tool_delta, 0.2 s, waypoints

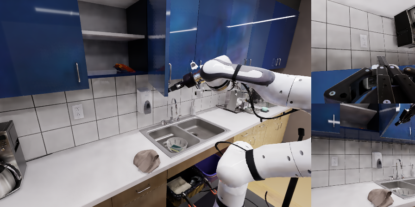R 72 193 850, -80 50 33, -40 -4 -92, 0. Camera 758, 0 30 95, 100 0 0

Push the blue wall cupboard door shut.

R486495487501498498499
